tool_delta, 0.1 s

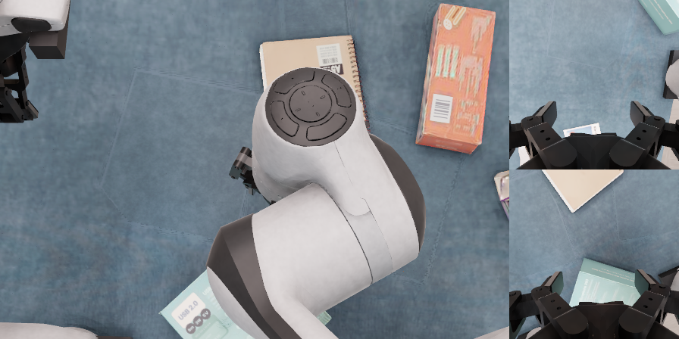R 41 807 201, 0 100 2, 88 1 -47, 85. L -249 702 322, 1 100 -1, -1 -1 -100, 85. Camera 1020, 0 96 29, 100 0 0

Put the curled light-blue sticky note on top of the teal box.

R538505498498499499501
